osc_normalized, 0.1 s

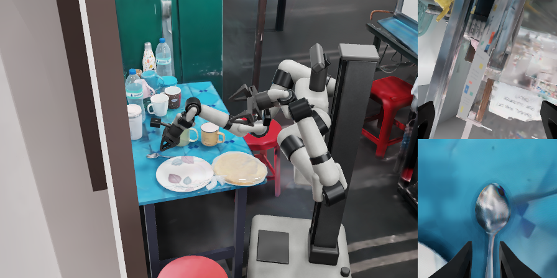R 589 12 58, 56 8 -83, 13 -99 -1, 22. L 279 252 410, 92 0 -39, -13 94 -31, 89. Camera 179 1574 1199, 11 -82 -56, -99 -13 0

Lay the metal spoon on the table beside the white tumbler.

[-0.001, 0.001, -0.002, 0.000, 0.000, 0.000, 0.52, 0.000, 0.000, 0.000, 0.000, 0.000, 0.000, -0.98]
